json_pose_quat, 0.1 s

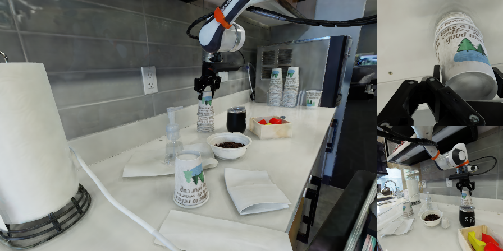R 687 -41 166, 25 -2 -97, 5 100 0, 66. Camera 44 558 302, 76 -58 -30, -62 -79 -6
{"arm": {"position": [0.687, -0.041, 0.166], "rotation": [0.126, 0.026, 0.992, -0.005], "gripper": 0.066}}

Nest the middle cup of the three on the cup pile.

{"arm": {"position": [0.695, -0.041, 0.139], "rotation": [0.137, 0.026, 0.990, -0.005], "gripper": 0.065}}
